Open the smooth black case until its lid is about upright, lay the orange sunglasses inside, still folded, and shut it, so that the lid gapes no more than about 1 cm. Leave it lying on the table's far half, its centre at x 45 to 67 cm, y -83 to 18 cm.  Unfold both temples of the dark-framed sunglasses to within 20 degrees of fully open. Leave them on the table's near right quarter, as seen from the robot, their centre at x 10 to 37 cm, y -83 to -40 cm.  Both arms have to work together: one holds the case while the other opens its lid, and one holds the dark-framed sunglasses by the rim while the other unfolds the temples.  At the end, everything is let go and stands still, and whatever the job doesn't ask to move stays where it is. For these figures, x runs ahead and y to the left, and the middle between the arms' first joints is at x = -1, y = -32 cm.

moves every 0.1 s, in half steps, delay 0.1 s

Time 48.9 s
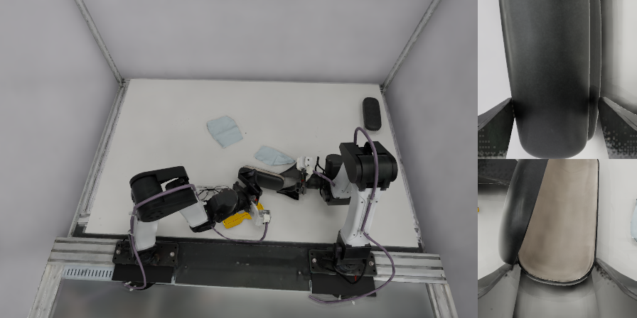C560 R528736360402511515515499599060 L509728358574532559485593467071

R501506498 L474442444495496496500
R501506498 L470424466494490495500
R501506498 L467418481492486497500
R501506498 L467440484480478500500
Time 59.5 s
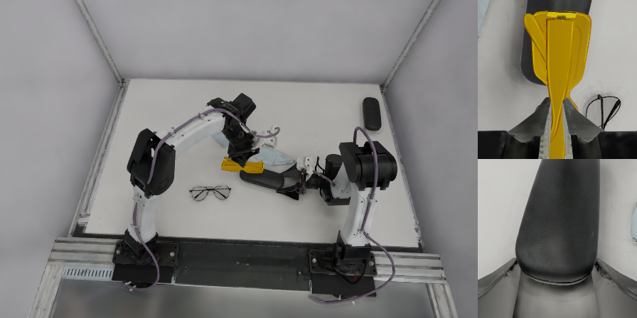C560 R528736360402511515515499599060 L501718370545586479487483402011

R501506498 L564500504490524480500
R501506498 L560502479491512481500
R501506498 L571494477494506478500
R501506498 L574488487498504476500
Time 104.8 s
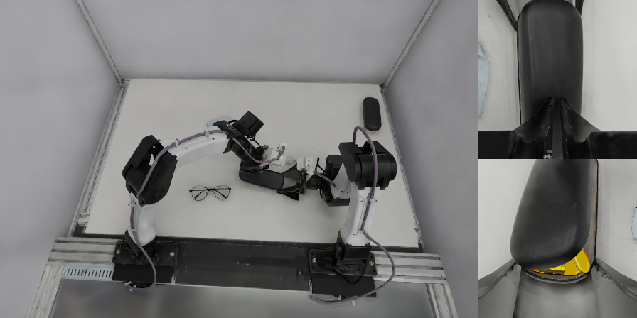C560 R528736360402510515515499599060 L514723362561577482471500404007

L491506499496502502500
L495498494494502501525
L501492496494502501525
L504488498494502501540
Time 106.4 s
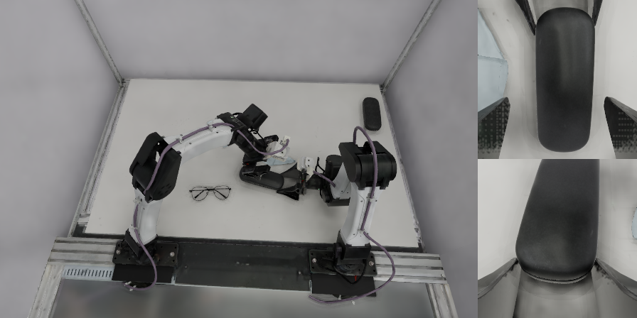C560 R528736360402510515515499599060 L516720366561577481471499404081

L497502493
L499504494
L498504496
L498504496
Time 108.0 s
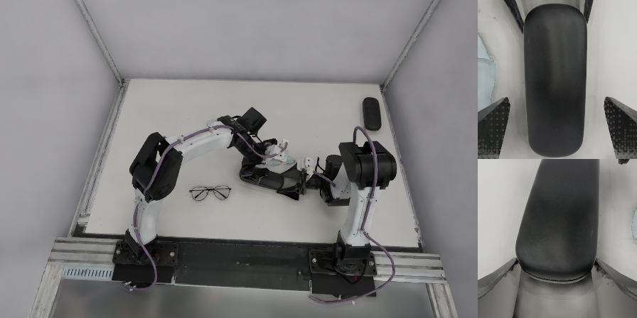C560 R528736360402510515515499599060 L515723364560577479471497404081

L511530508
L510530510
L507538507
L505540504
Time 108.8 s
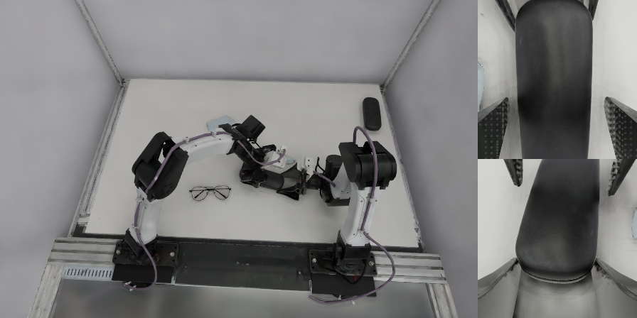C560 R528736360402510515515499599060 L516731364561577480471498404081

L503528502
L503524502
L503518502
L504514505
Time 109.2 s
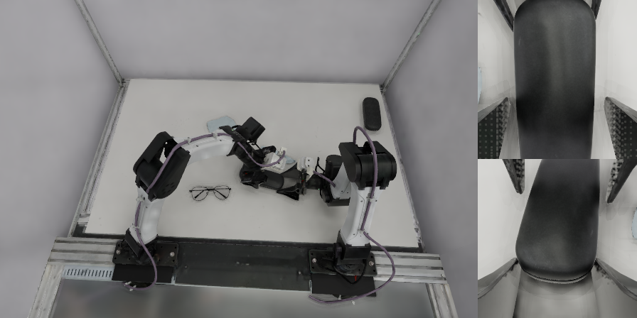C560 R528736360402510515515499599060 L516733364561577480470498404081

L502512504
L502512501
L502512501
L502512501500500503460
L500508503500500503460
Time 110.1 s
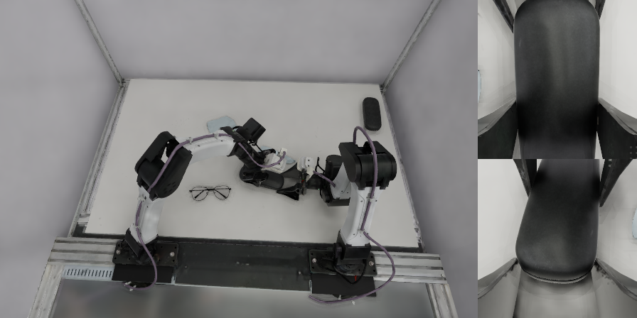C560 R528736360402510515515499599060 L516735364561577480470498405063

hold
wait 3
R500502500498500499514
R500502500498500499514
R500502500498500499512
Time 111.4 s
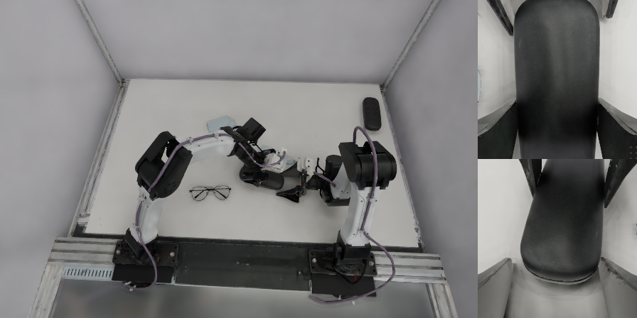C560 R528736359401510513513499599073 L516735364561577480470498404063

R547472489
R558436488 L498460503
R559400483508496503500 L496422505502498501490
R547400489511496505500 L475414524502488501490
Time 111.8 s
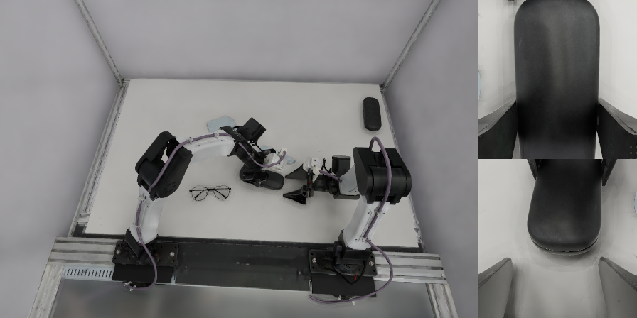C560 R533735357402515516517505598073 L516735364560577479470498404063

R534404490517494507500 L456412544503478500490
R524406495522496511500 L436420555504470498490
R512414501526496511500 L420424570505464496490
R506430509528498513500 L417426578509460494490
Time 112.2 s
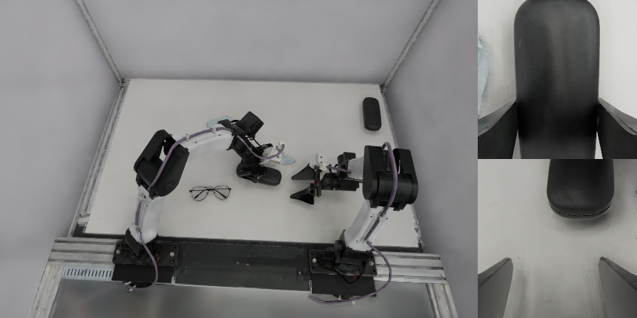C560 R539731354403519513515512598073 L512731368559578481477494403063

R502442521531500512500 L416436575508460496490
R503448537535504510500 L435450549507468497490
R504454545535506510500 L437456550507468497490
R505456548535506510500 L434454554508468496490
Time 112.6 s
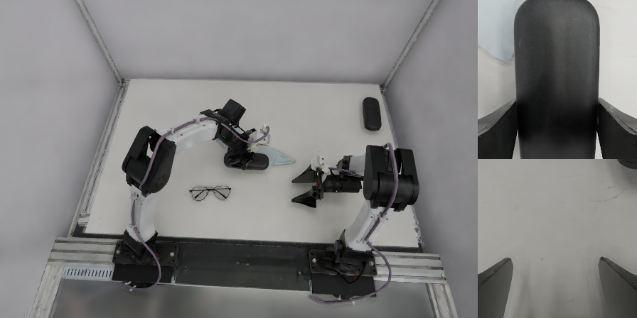C560 R539729351402518510512513598073 L502728378561578491493494400063

R504458542530506509500 L425450567511462495490
R502464536525504510500 L436444562512468494490
R500472527519504508500 L434444564514466495490
R500482517510502507500 L436444562514466495490
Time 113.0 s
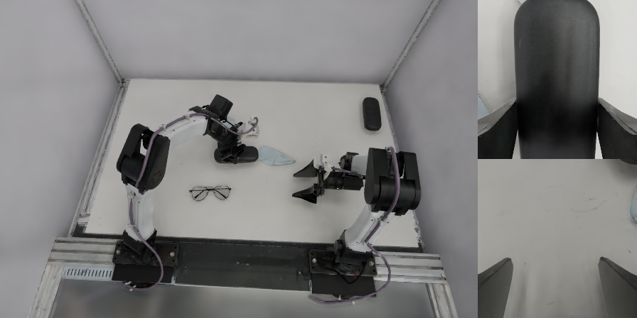C560 R539725355402515513514503599073 L493729386561579499508493401063

R500492507 L429446567514462495490
L436446558514468495490
R498502496 L434446561514466495490
R499504494 L433446563512466497490
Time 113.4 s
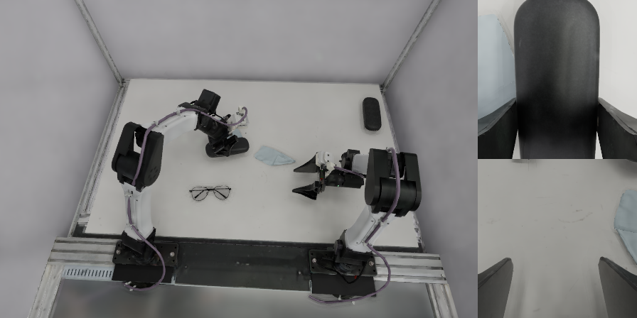C560 R539723357402511515515498599073 L484728393561579508522493403063

R499506494 L425446569512462497490
R499504494 L437446560514468498490
R499504494 L435446569515466496490
R499504494 L436444575517466497490
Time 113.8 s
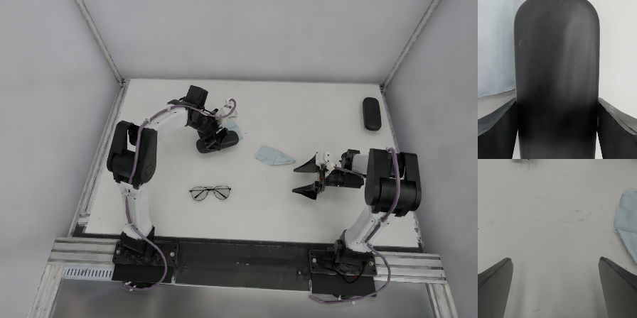C560 R539723357402511515515498599073 L476729399558580515535492406063

R499504494 L429444585517462497490
R500504497 L438446579517468497490
R500504497 L436454579514466498490
R500504497 L432462577511464498490
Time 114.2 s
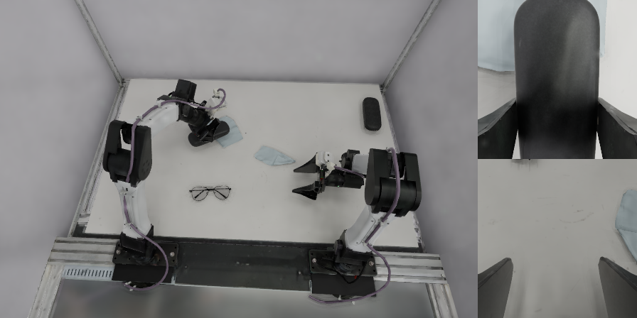C560 R539723357402511515515499599073 L467726408555579526549494413063

R500504497 L426464582510460500490
R500504497 L434460571512466501490
R500504497 L429458575512466501490
R501504498 L429456575513464499490
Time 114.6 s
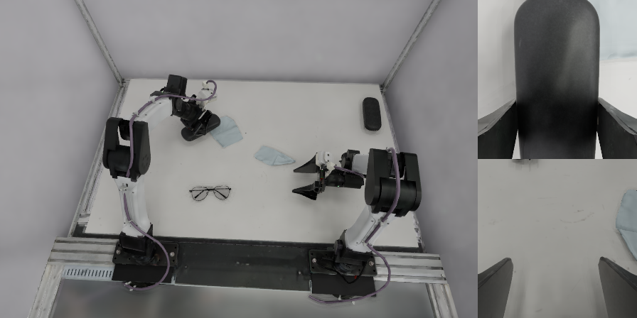C560 R539723357402511515515499599073 L459727416551580533561494421063

R501504498 L420456583513462499490
R501504498 L429460567512466501490
L434476561512468501490
L444486554510472503490
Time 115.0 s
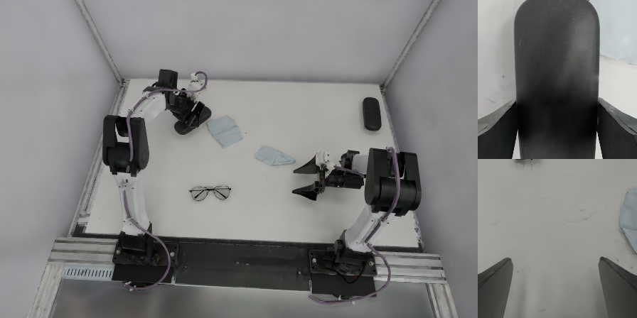C560 R539723356402511514515501599073 L450727424545580540571495430063

L450490553512474501490
L458494548513480502490
L466488540516484502490
L474480536517488500490
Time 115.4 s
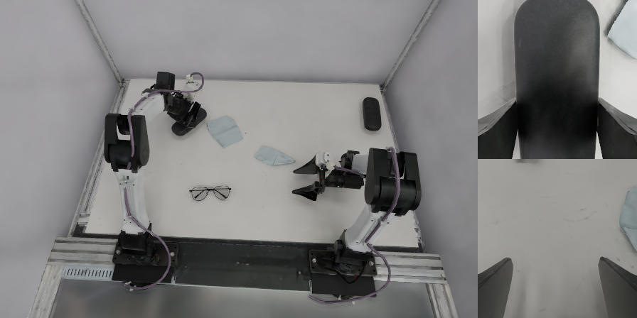C560 R539723356402512514515501599073 L446733427541581541576494436063

L481480530517490500490
L480486520514492501490
L479494515510492500490
L480498510507492500490
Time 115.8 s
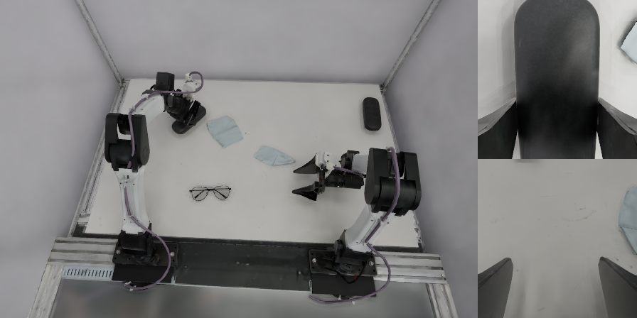C560 R539723356402512514514500599073 L446734430541579545577496437063

L479498512507492500490
L480500510509492501490
L480498508506492502490
L479498505506492502490
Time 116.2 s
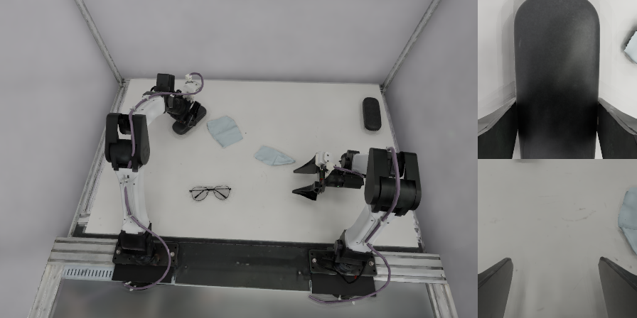C560 R539723356402512514514500599073 L446735431542578546577497437063

L479496505505492504490
L479498505505492504490
L478498504503492502490
L478496504503492502490
L480496503503494502490
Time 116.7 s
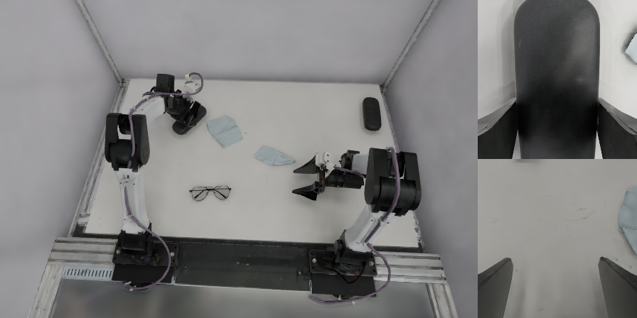C560 R539723356402512514514500599073 L446735431542578547578496437063

L480496503505494504490
L480498503504494505490
L480498503504496505490
L480498503502496504490
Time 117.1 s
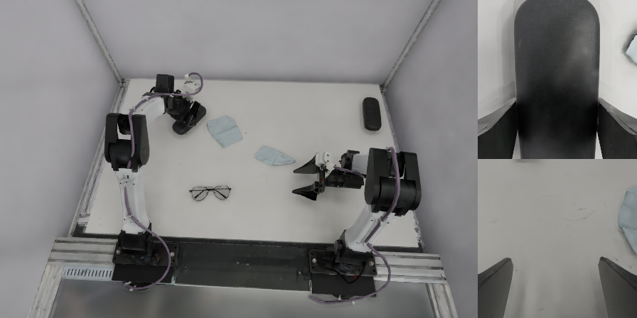C560 R539723356402512514514500599073 L446735431542577547578496437063

L482496502502496504490
L483496503
L483496503
L484496501
L483496503
L483496503
L483496503
L483496503
L484498501
L484498501
L484498501
L484496501
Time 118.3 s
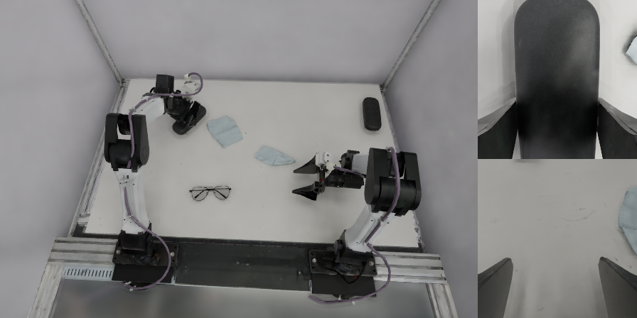C560 R539723356402512514514500599073 L446735431542577548578496438063

L484498501
R494488498498510489494 L484498501502498504522
R488476496495518476494 L484498501502498504522
R484466496495524467491 L484468501502498504522
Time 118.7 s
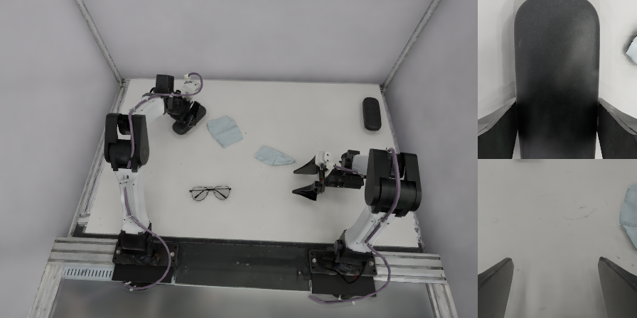C560 R539723355402514516516503599070 L445736431540578548579497439072

R483456513497526463495 L500428503
R487470518491528469500 L519404504502504497500
R491486509482532470500 L532384483509514491500
R491492499479534468500 L541372463515520486500
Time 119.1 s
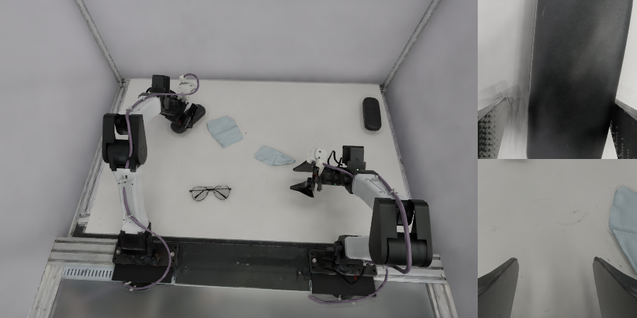C560 R537715355408529525525497597063 L440735430535580548581499442084

R494496495483530473500 L542386456513522485500
R500500497487522481500 L550414435515530479500
R506508505490518490500 L553448423515536476500
R505510504492512494500 L558478399511540474500
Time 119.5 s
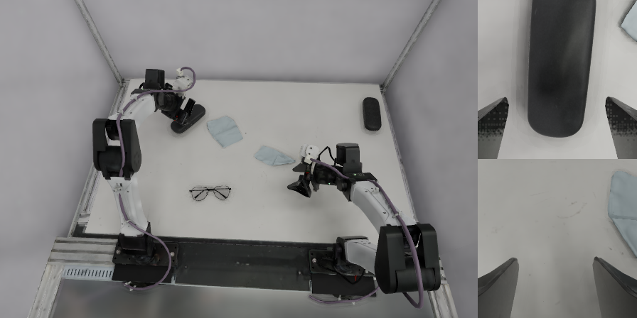C560 R535713355414540531534499594063 L440723427538577552579502439084

R501502506498506496500 L562472404517542470494
R498500503 L566454419525544469494
R498498503 L567444425531546468500
R498496503 L565444424531546468500
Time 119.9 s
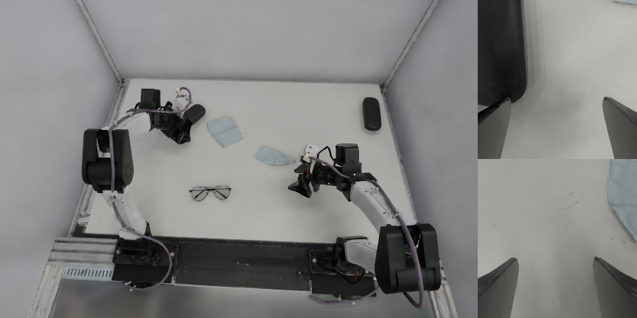C560 R536715355417544533538502592063 L443728409550574545571495429079

R498494503 L566450419529546467500
R498494503 L565454416526548467500
R498494503 L556456442521538471500
R499494504 L556456439519540470500
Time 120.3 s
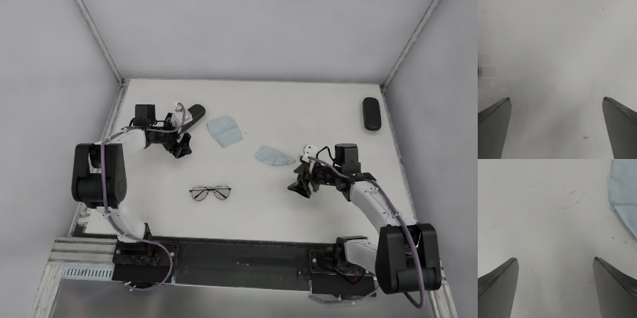C560 R536716355417545533538503592063 L446726396563565543559496420079

R499494504 L556458432518540468500
R499494504 L558464409516544467500
R499496502 L554462428514538471500
L554460428515538469495
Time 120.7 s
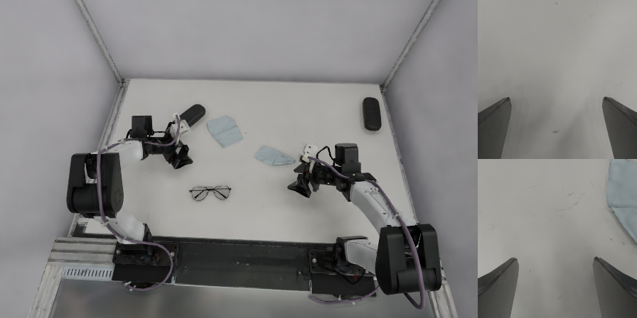C560 R536715355417545534538502592063 L450726385574556538548496412079

L552460424513540468495
L553468403511544464500
L554466394510546463500
L557466390508546461500
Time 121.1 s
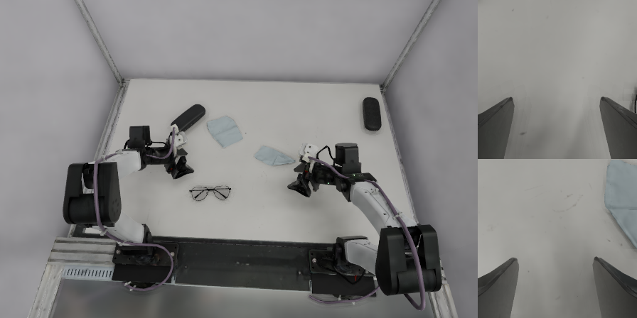C560 R536715355417544534538501592063 L452726375582548531537498407074

L554468394507544463500
L548468409505538466500
L542474422502534470500
L536478432501530471500
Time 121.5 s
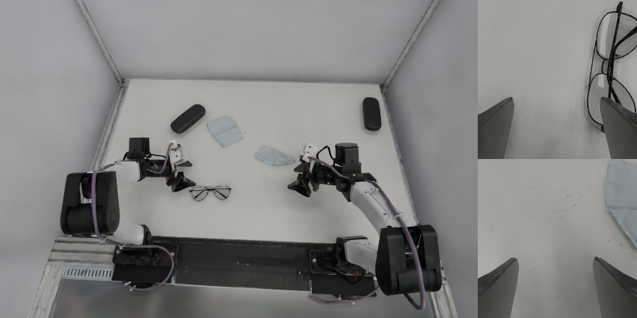C560 R536715355417544534538501592063 L456726363589539521524499403074

L536482437498528472500
L534484443497524473500
L532482449494522474500
L529484452493520475500
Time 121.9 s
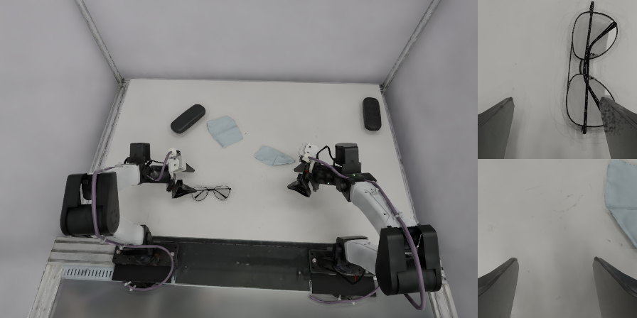C560 R536715355417544534538501592063 L457727358592536516517502401074

L528482454490518476500
L528484454490518476500
L528484454490516476500
L528482458489516477500
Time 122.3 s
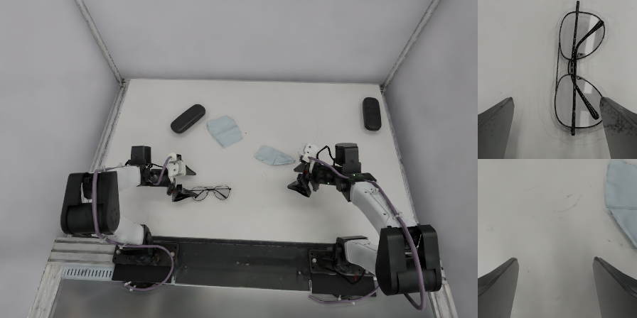C560 R536715355417544534538501592063 L458728355593533513512504401074

L526480464489514477500
L525476471488512479500
L524474473488510479500
L523472475488510479500
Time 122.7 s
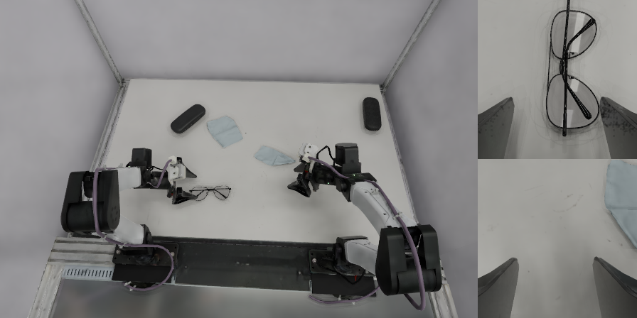C560 R536715355417544534538501592063 L459729354594533511510504401074

L523472475488510479500
L522474476490510480500
L519476484492508484500
L514480491495506486500
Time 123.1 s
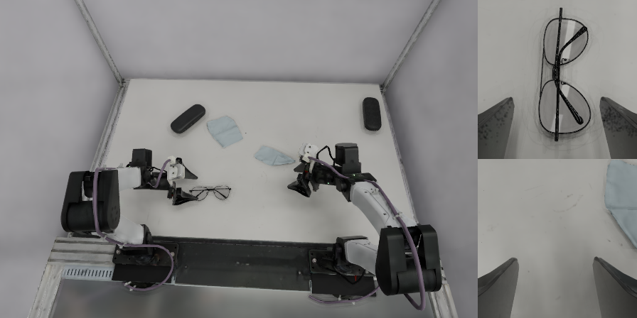C560 R536715355417544534538501592063 L460728352595529509509500400074

L510484497499504492500
L505488504
L503494507
L500496510
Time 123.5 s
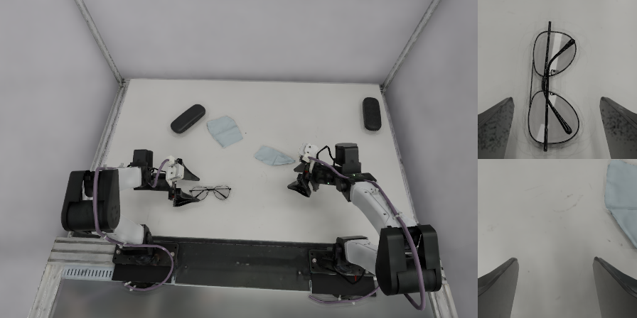C560 R536715355417544534538501592063 L461726350597524506507497400074

L499498509
L498500506
L498502503
L497504500
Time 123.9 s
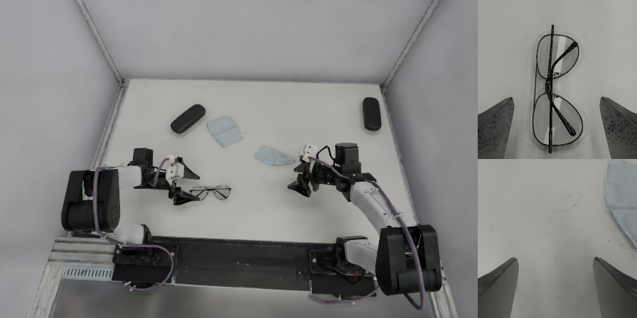C560 R536715355417544534538501592063 L461725351597524506506498400074

L498504499
L498504499
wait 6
L500522500
L499538502
L499550502
L500540497
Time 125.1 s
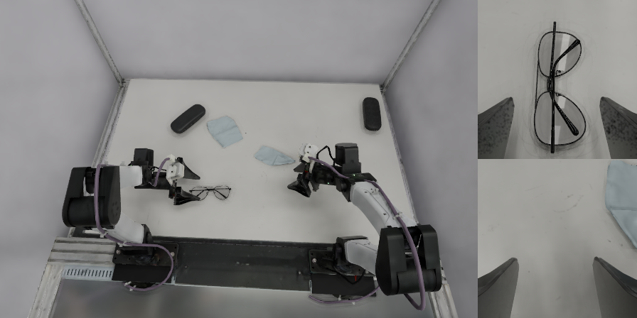C560 R536715355417544534538501592063 L461727351597524506506497400074

L500532497504500501492
L500526500506500502492
L498528499504500501494
L499530494
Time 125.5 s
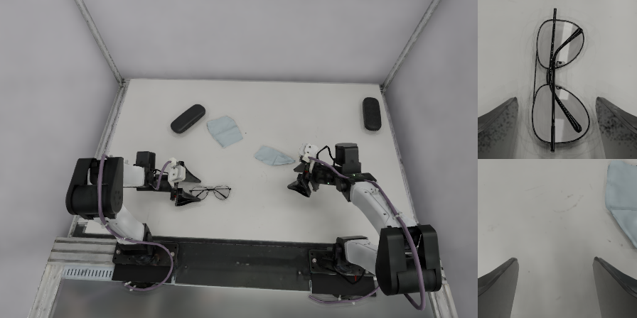C560 R536715355417544534538501592063 L461732351597524506506497400067

L498524496
L499524494
L501522496
L499522494
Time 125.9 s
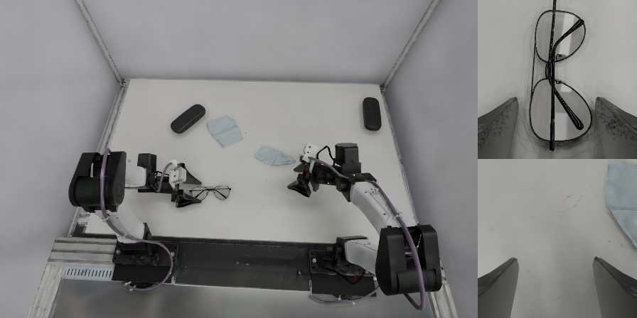C560 R536715355417544534538501592063 L462735351597524505506496400067

L499516494
L499512494
L499512492
L499512492
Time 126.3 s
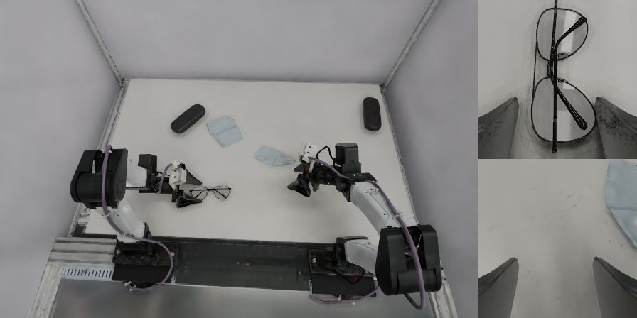C560 R536715355417544534538501592063 L462736352597523505506498400067

L497512490
L498510489
L498510489
L499510492
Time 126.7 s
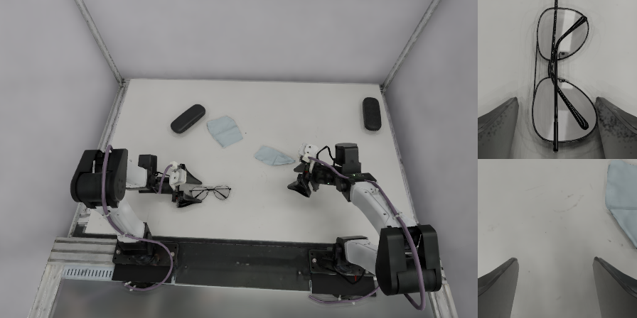C560 R536715355417544534538501592063 L462736352597522505506500400067

L497508493
L498508496
L496508495
L498508496
L498508496
L498508496
L497508498
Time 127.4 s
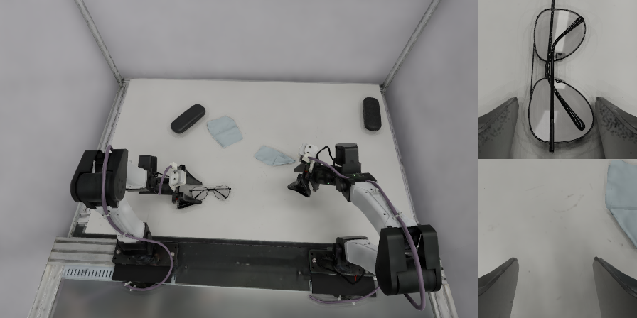C560 R536715355417544534538501592063 L462736351597522505505500400067

L498506499
L498506499
L498506499
L498506499
L498506499
L498506499
L498506499
L498506499
L498506499
L498506499498500503460
L498506499498500503460
L498506499498500503460
